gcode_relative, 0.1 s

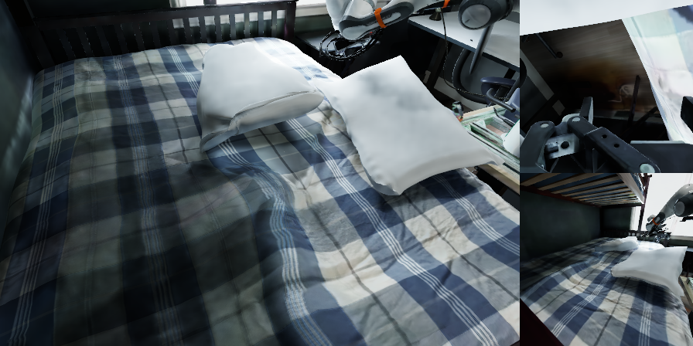R 215 -727 233, -59 -16 -79, 76 -45 -48, 83. Camera 1167 383 749, -30 -68 -67, -92 39 1

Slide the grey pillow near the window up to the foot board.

G91 G1 X-0.3 Y-1.7 Z-12.8 A0.0 B0.0 C0.0 S83.5
